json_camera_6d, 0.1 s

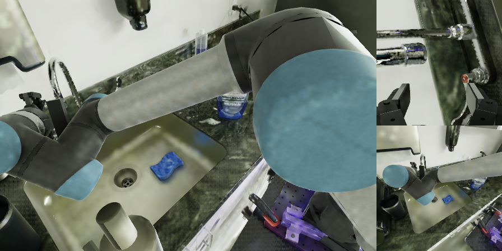R -366 -23 585, -29 -20 94, 17 95 26, 57. Camera 576, -1 -72 -69
{"arm": {"position": [-0.366, -0.023, 0.585], "rotation": [0.942, -0.230, 0.245, 0.166, 0.952, 0.256], "gripper": 0.057}}

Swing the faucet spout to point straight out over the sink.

{"arm": {"position": [-0.366, -0.019, 0.588], "rotation": [0.942, -0.232, 0.240, 0.170, 0.952, 0.254], "gripper": 0.057}}
